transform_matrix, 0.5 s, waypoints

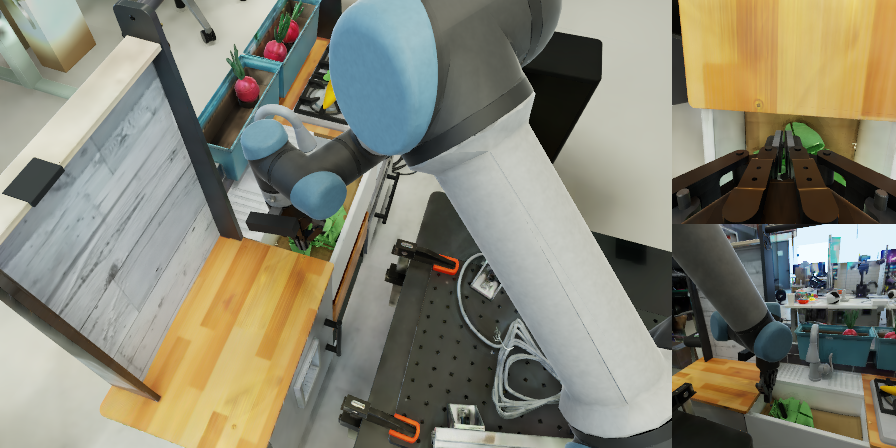R 574 -160 362, -18 1 -98, 98 9 -18, 4. Camera 314 304 1227, 20 -51 -83, -93 -37 0
matrix: -0.087 0.979 -0.184 0.574 0.996 0.091 0.013 -0.160 0.030 -0.182 -0.983 0.362; gripper: 0.004

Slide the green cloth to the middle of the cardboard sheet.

matrix: -0.087 0.979 -0.183 0.574 0.996 0.092 0.019 -0.159 0.036 -0.180 -0.983 0.344
